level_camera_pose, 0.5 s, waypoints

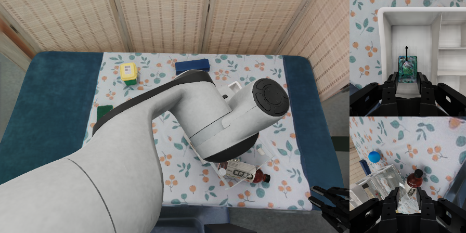R 425 672 31, -50 66 56, -1 65 -76, 30. L 120 613 213, -10 98 15, 85 1 53, 32. Camera 845, -1 91 40, 100 1 0
R606668258450566556499565424030 L530653303490598515585501553032

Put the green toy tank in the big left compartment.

L532654303491599513584501554000
